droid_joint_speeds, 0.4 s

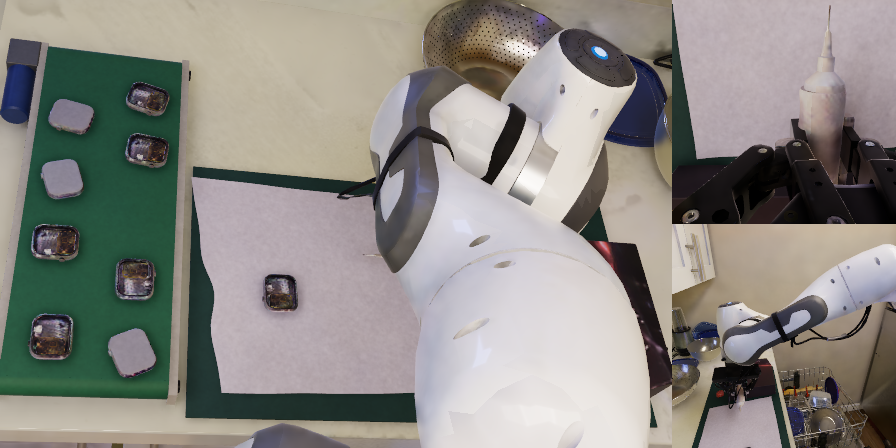R joints 45 26 10 -94 -4 121 62, 551 -391 96, 1 3 -100, 100 -8 1, 27. Camera 145 -9 859, 49 -30 -82, -16 -96 25

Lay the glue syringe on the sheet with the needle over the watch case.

[0.12, 0.07, 0.02, -0.22, -0.05, 0.29, 0.17, 1.00]
